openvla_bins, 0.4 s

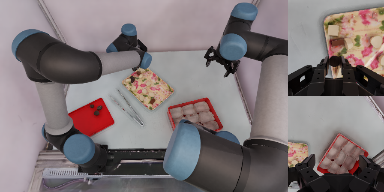R 337 -120 809, 3 53 85, 72 57 -39, 85. L -65 -185 1121, 4 51 86, 56 70 -44, 22. Camera 960, -4 -51 -86

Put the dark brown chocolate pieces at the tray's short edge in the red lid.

128 128 128 128 128 128 255 66 178 101 130 149 163 1
